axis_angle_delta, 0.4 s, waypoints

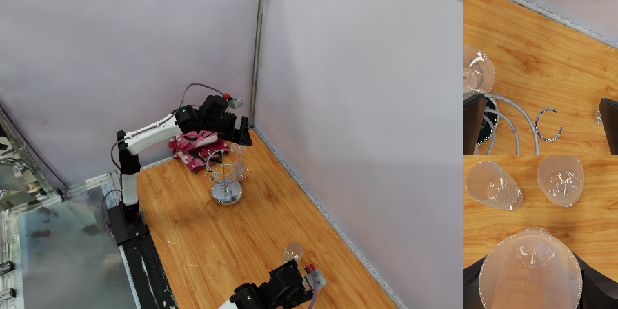R 385 -278 244, 80 11 -58, -3 -98 -22, 55. L 490 225 355, 85 -5 -53, 21 -88 43, 91. Camera 88 -442 1174, 31 57 -76, 88 -47 0

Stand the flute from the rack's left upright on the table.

right position: -0.6 -2.4 -5.7; rotation: -0.92 0.34 0.18 13.8; gripper: 1.4
left position: -1.8 4.7 -5.4; rotation: 0.80 0.60 0.08 26.4; gripper: 9.3
